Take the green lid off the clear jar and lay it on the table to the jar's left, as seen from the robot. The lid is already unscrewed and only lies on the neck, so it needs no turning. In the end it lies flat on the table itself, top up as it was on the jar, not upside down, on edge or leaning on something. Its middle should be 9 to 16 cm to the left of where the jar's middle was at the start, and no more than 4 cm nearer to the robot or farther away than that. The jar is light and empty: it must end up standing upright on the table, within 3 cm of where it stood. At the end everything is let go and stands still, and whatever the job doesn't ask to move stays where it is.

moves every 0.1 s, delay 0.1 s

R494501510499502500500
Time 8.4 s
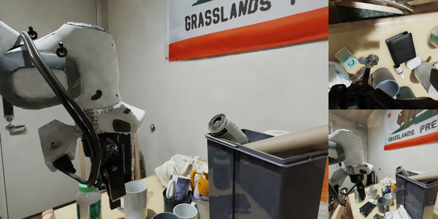C507 R468563356499597523444480580087e371458284

R488503521497505500500
R478505538495509501500
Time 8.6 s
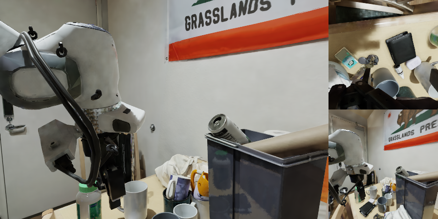C507 R467563357499597522445481581087e371458284

R470508552494511501500
R465510563493513501500
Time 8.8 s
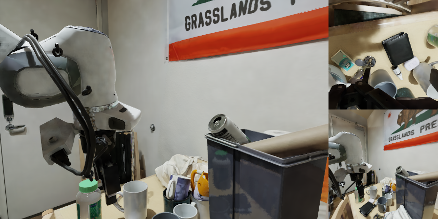C507 R462564363499598519449483584087e371458286

R463511568493515501500
R463510571493517501500
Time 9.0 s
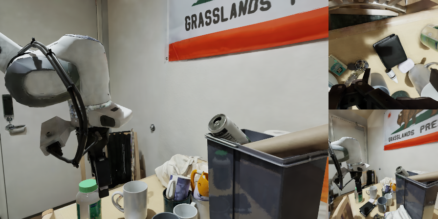C507 R456566373500599515454487588087e372457289

R464510572493517502500
R466510572492517502500
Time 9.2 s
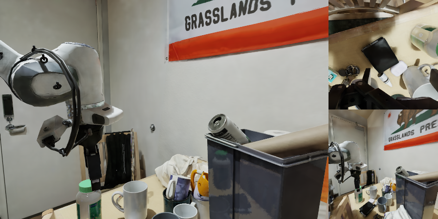C507 R449567383501599511462490592087e374456294

R468510572492517502500
R472510565492515502500
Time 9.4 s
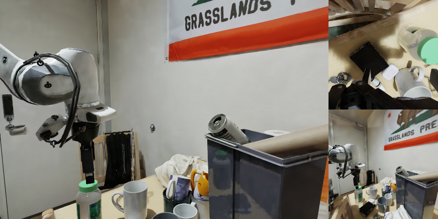C507 R443568393502600508470493595087e377456299

R475509557492513502500
R481507543493511503500
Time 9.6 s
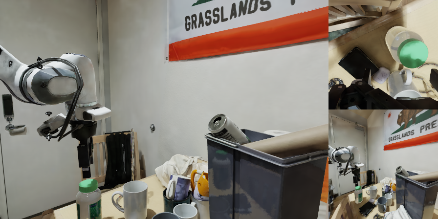C507 R438570403502600506476495597087e381456305

R487505532494509503500
R494502519495506502500
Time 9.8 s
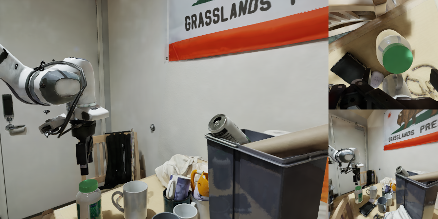C507 R435571409501600504481497598087e384456309

R498500509496503501500
R499498503496502501500
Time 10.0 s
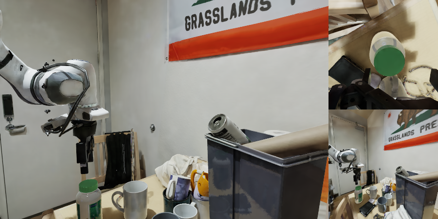C507 R435572411500600503482497598087e386456311

R499497500497501500500
R498497499497501500500
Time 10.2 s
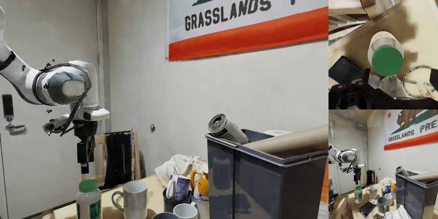C507 R435572411500600502483498598087e386456312

R498497498
R498498499
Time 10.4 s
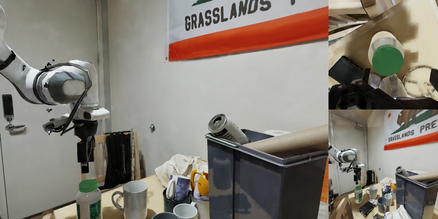C507 R435571411500600501483499599087e386456312

hold
hold
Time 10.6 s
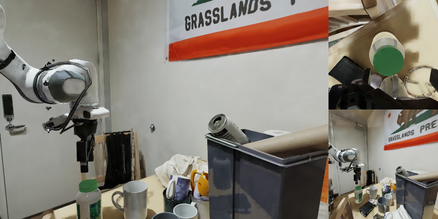C507 R435571411500600500483500599087e386456312

hold
hold
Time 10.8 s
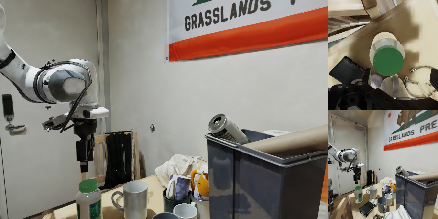C507 R435571411500600500484500599087e387457312

hold
hold
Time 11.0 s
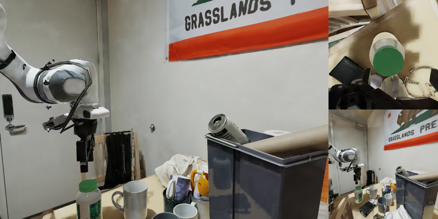C507 R435571411500600500484500599087e387457312

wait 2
R502510494
R503518490
R503519489
R504522490
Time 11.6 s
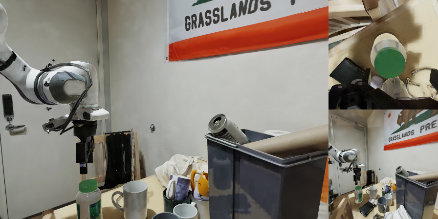C507 R434574409499600498483502599087e387457313

R506522493
R506521495503500498500
